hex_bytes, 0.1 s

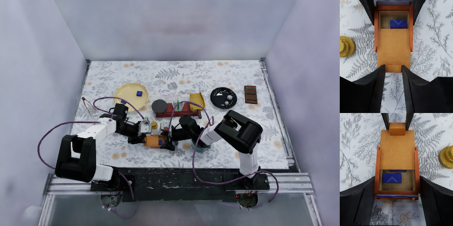R -59 941 376, -93 38 0, 0 0 100, 64. L -143 916 377, 74 68 -1, -2 1 -100, 26. Camera 968, -2 87 50, 100 2 0

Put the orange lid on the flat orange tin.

7FD7FF7FA800800800C128427FB84B7FC813814FFF
